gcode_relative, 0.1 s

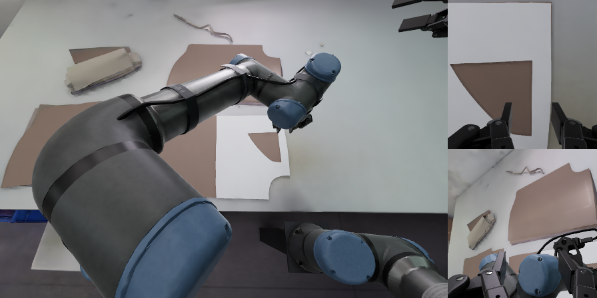R 416 -315 526, 56 54 -62, -3 -74 -67, 55. L 407 -228 104, -1 1 -100, 1 -100 -1, 42. Camera 72 -9 746, 37 2 -93, 1 -100 -1

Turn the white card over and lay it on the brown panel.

T1 G91 G1 X0.0 Y0.0 Z0.0 A0.0 B0.0 C0.0 S55.5
T2 G91 G1 X4.7 Y8.4 Z21.1 A0.0 B0.0 C0.0 S41.9
